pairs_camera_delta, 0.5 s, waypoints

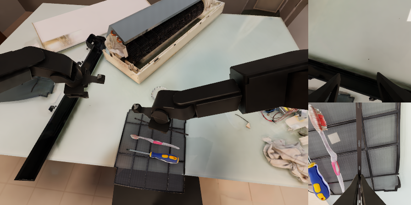R 24 92 538, -3 52 86, 32 -81 50, 4. L -279 -53 567, -1 30 95, 5 95 -30, 60. Base. Camera 582, 0 -50 -87

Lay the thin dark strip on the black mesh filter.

R: position x=-24 y=+22 z=+7 rotation rx=-0.2 ry=-3.2 rz=-5.9 grip=-4 | L: position x=+0 y=-1 z=+0 rotation rx=+0.8 ry=+0.2 rz=-0.3 grip=+1 | base forward=+0 left=+0 turn_left=+0.0
